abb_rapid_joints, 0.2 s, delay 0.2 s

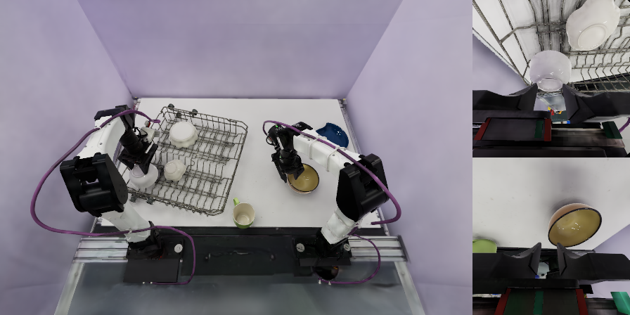R joints 26 99 74 -67 9 10, 249 -202 98, 4 -15 -99, 29 -94 15, 38. L joints 12 101 83 -73 0 31, 277 386 127, -2 -1 -100, -32 -95 1, 61. Camera -111 12 857, 51 0 -86, 0 -100 0
T_ROB_R: MoveAbsJ [26.3,99.4,74.2,-66.9,9.1,10.1], vmax, fine, tool0;
T_ROB_R: g_MoveTo 38.1;
T_ROB_L: MoveAbsJ [12.2,101.1,83.1,-73.5,-0.2,30.9], vmax, fine, tool0;
T_ROB_L: g_MoveTo 60.8;

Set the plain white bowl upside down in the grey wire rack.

T_ROB_R: MoveAbsJ [25.8,100.0,71.9,-64.2,8.9,9.5], vmax, fine, tool0;
T_ROB_R: g_MoveTo 38.3;
T_ROB_L: MoveAbsJ [12.6,100.4,80.1,-71.4,-0.1,31.6], vmax, fine, tool0;
T_ROB_L: g_MoveTo 47.3;
